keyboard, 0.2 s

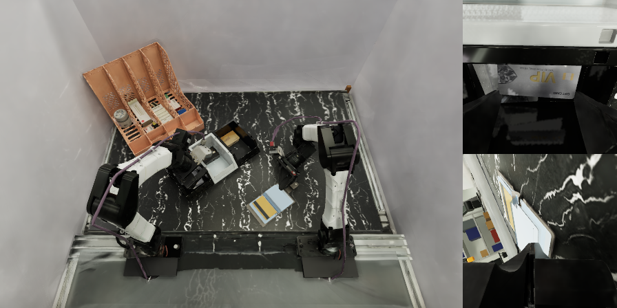R 178 940 412, -70 53 -48, 41 85 34, 0. L -194 923 442, 22 96 18, 65 -1 -76, 85. Camera 962, -2 86 51, 100 2 0

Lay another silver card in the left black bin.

L> f2 s1 x5
